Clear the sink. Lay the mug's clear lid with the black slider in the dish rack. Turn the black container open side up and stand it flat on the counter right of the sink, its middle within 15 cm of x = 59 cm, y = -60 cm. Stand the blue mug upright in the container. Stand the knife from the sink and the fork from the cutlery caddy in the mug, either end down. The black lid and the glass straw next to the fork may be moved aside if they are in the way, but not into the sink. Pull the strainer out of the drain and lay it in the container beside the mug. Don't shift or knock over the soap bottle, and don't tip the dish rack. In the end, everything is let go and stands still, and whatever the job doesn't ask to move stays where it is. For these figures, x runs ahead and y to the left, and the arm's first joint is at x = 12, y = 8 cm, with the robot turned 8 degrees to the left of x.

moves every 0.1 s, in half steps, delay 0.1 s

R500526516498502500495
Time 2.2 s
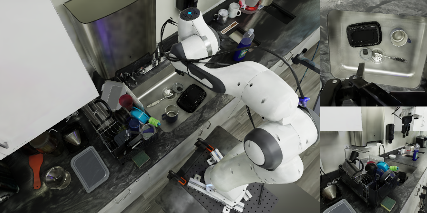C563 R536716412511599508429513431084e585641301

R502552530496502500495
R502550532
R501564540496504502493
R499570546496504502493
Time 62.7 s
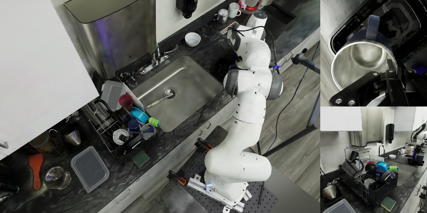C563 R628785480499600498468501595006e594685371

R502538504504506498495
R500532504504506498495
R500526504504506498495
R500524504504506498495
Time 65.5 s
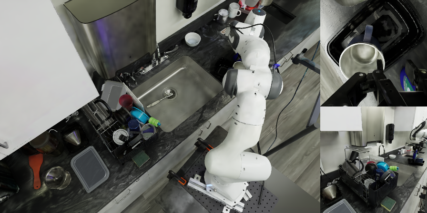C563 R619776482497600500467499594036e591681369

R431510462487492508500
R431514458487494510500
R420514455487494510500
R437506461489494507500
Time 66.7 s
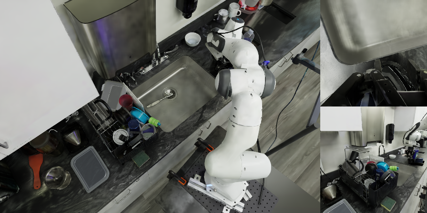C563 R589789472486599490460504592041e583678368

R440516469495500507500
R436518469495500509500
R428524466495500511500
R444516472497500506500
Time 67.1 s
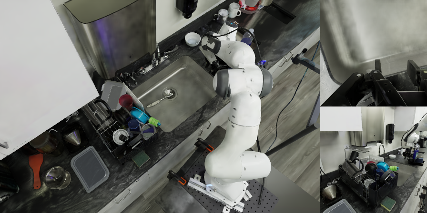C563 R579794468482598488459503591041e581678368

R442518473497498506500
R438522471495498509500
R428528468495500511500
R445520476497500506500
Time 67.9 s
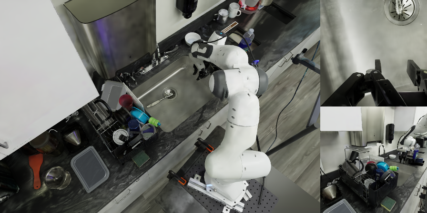C563 R558804460473595485458503591041e577678368

R444534483497498506500
R437534481497498506500
R427538478497498508500
R444530485497498506500
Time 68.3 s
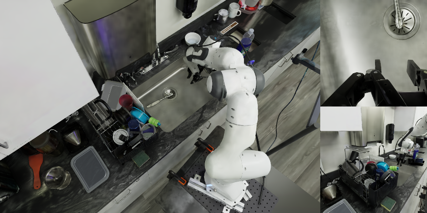C563 R548810457469594483457502590041e575680369

R440532483497498506500
R436532483497498508500
R427536480497498508500
R442528487497498506500
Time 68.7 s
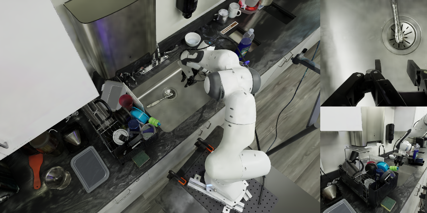C563 R540815454466592482457502590041e573682370

R440530485499496506500
R434532484499496506500
R423536481499496506500
R440528487
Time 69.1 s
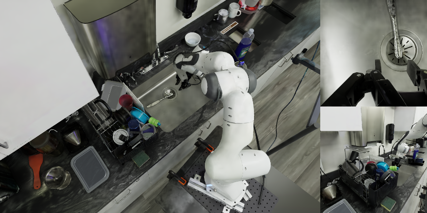C563 R530820451464591481456501590041e570685371

R436528485
R430526486500496502500
R419528483500494502500
R436522487
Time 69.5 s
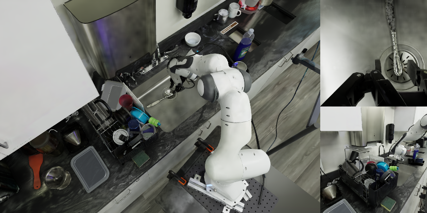C563 R518825447463591480454500589041e566688372

R432524490502494496500
R429526492503494492500
R418530492507492489500
R437524497505492489500
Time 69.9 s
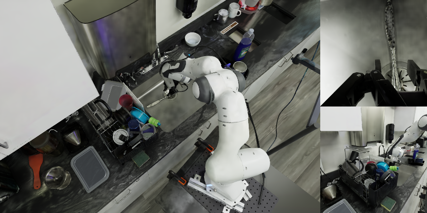C563 R509828444464591481452500588041e561690372

R458546501505492489500
R479560509503494490500
R493570513503494490500
R496570515501496492500
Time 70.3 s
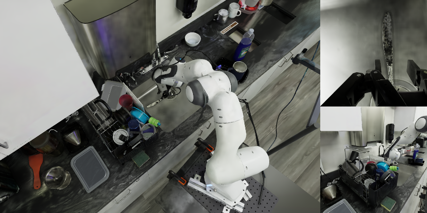C563 R500834441467593482450499587041e555693372

R498552516501496492500
R498544518501496494500
R500536518501496494500
R502532518501496494500
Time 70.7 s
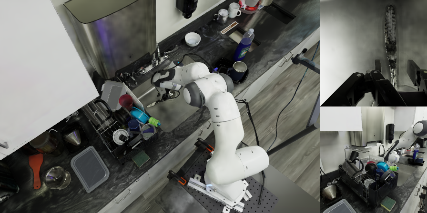C563 R500842441468593482450499587041e553700373

R502530516501496494500
R502528516501494494500
R502526516501494494500
R502526516501494494500
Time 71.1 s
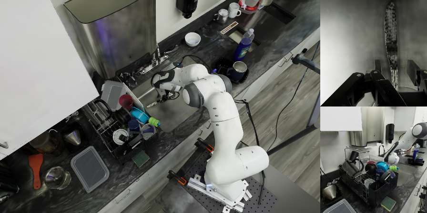C563 R500845441468593482450499587041e553702374

R504526514501494494500
R504520514502494496500
R504514514502494496500
R504508514502494496500
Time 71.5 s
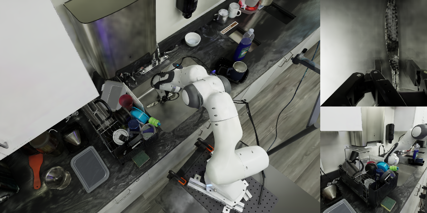C563 R500848441468593483450499587041e552705374

R504506514502494496500
R503504512502494496500
R503504510500496496500
R502504504
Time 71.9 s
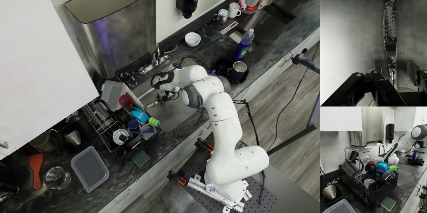C563 R500848443469594483449499586041e552706375

hold
hold
hold
hold
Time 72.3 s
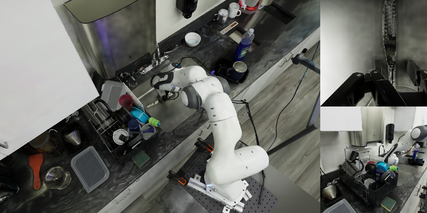C563 R500849443471594483448499586041e552707375

hold
hold
hold
R500500498500500500460
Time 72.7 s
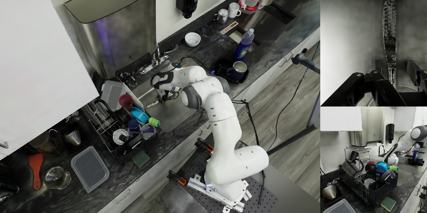C563 R500849443471594482449500586041e552707375

R500500498500500500460
R500502498500500500462
R500502498500500500471
R500504498500500500479
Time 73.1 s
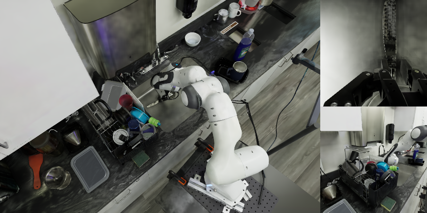C563 R500849443471594482449500586014e552707375

R500504500500500500487
R500474500500500500487
R500442500500500500487
R510396499
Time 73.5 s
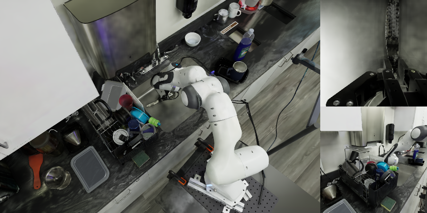C563 R500848443471594482449500586013e552705374

R520358496
R561352487496504502490
R598362476495508505490
R616396472494508503490
